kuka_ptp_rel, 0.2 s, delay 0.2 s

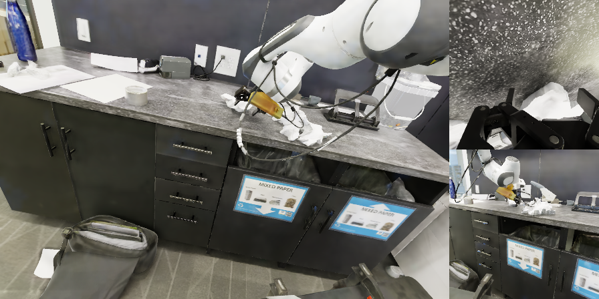R joints 6 51 -2 -80 39 163 -15, 857 68 30, 56 22 -80, 14 93 35, 88. Camera 26 377 372, 80 -26 -54, -18 -97 18

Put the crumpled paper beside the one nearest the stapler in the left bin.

PTP_REL {A1 -0.06, A2 0.00, A3 0.04, A4 0.01, A5 0.08, A6 -0.05, A7 -0.14}
GRIP(48.2)
